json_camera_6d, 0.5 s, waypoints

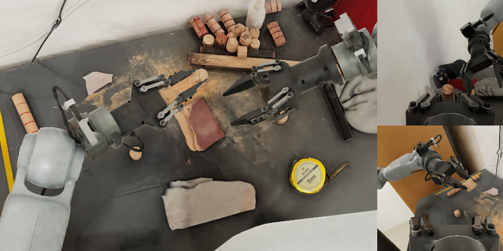R 76 -31 932, -89 38 26, -15 -77 62, 69. L 17 -85 925, 81 -50 30, 53 84 -5, 22. Camera 1076, 0 -23 -97
{"right": {"position": [0.076, -0.031, 0.932], "rotation": [-0.440, -0.514, -0.736, -0.147, -0.768, 0.624], "gripper": 0.069}, "left": {"position": [0.017, -0.085, 0.925], "rotation": [0.225, -0.199, -0.954, 0.535, 0.844, -0.050], "gripper": 0.022}}

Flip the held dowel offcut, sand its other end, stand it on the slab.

{"right": {"position": [0.099, -0.061, 0.787], "rotation": [-0.113, -0.861, -0.497, -0.076, -0.491, 0.868], "gripper": 0.070}, "left": {"position": [0.030, -0.112, 0.775], "rotation": [-0.089, 0.174, -0.981, 0.566, 0.819, 0.094], "gripper": 0.009}}
